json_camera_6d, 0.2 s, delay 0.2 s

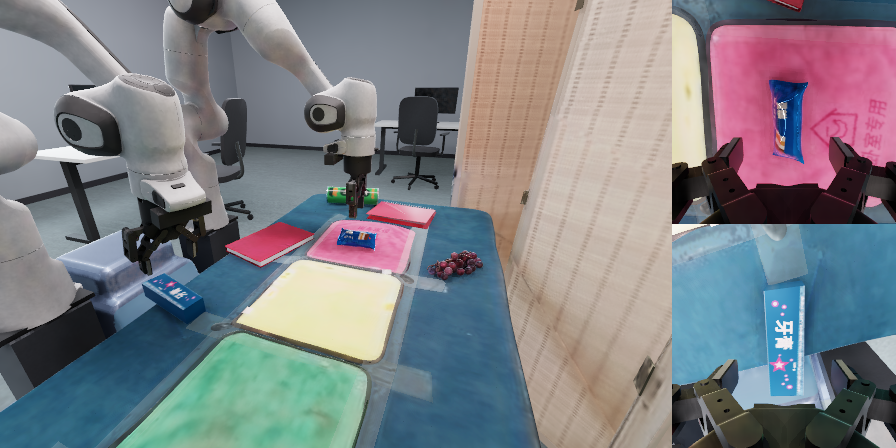R -329 73 611, -17 85 50, -60 32 -74, 80. L 58 -41 863, 0 92 39, 30 -38 88, 73. Camera 425, 0 -92 -40
{"right": {"position": [-0.329, 0.073, 0.611], "rotation": [0.785, 0.420, -0.455, -0.597, 0.317, -0.737], "gripper": 0.080}, "left": {"position": [0.058, -0.041, 0.863], "rotation": [-0.954, -0.114, 0.278, 0.301, -0.376, 0.876], "gripper": 0.073}}

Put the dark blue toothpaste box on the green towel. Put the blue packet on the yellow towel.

{"right": {"position": [-0.345, 0.127, 0.648], "rotation": [0.785, 0.421, -0.454, -0.595, 0.312, -0.740], "gripper": 0.080}, "left": {"position": [0.059, 0.019, 0.890], "rotation": [-0.948, -0.121, 0.294, 0.318, -0.374, 0.871], "gripper": 0.072}}
